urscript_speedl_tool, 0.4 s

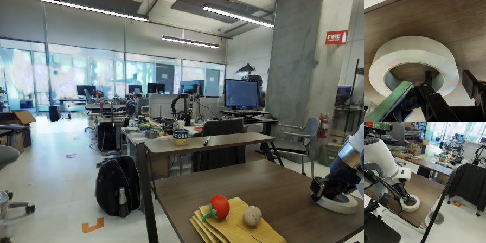R 456 319 519, -5 89 45, -99 0 -11, 46. Camera 341, 1 17 99, 100 -3 0

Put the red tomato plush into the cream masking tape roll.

speedl(in_tool([-0.067, 0.058, -0.150, -0.01, 0.22, -0.02]), a=5)
rq_move(124)
